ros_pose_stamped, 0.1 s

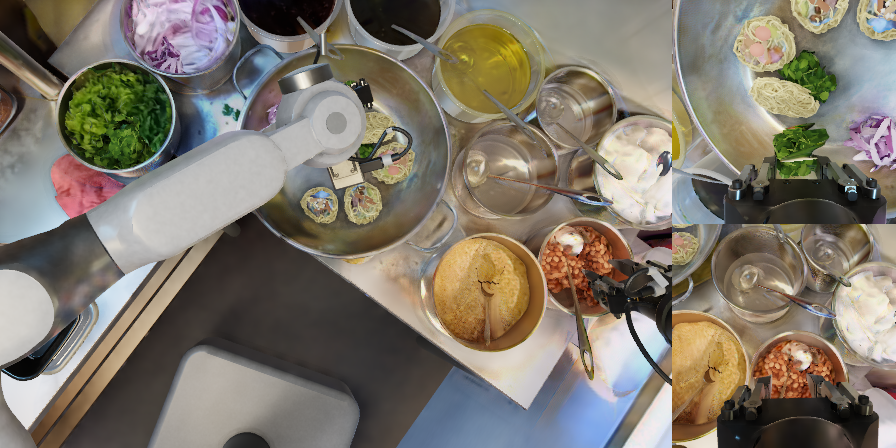R 604 -354 183, 28 10 -95, 63 -77 11, 38. L 741 67 95, 44 -4 -90, -54 79 -30, 38. Camera 448 54 949, 11 -5 -99, 33 -94 8
right_pose: {position: {x: 0.6038, y: -0.3545, z: 0.1831}, orientation: {x: 0.928, y: 0.342, z: 0.150, w: 0.004}}
right_gripper: {position: 0.0384}
left_pose: {position: {x: 0.7409, y: 0.0666, z: 0.0946}, orientation: {x: -0.314, y: 0.923, z: -0.090, w: 0.206}}
left_gripper: {position: 0.0383}

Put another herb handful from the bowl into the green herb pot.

right_pose: {position: {x: 0.6037, y: -0.3546, z: 0.1831}, orientation: {x: 0.927, y: 0.342, z: 0.150, w: 0.003}}
right_gripper: {position: 0.0386}
left_pose: {position: {x: 0.7350, y: 0.0714, z: 0.1160}, orientation: {x: -0.296, y: 0.930, z: -0.084, w: 0.201}}
left_gripper: {position: 0.0358}
